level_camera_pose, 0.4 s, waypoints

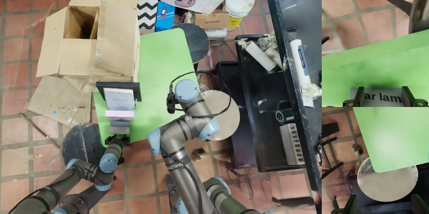R 190 892 176, 26 97 0, 3 -1 100, 75. L -185 1211 77, 2 89 45, -100 1 2, 54. Camera 1270, 5 98 21, 100 -5 0
R548723294526597500503499600075 L454803269502589545400501502054

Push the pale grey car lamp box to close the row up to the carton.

R548723294526597500504499600075 L454803286502589545400501502054
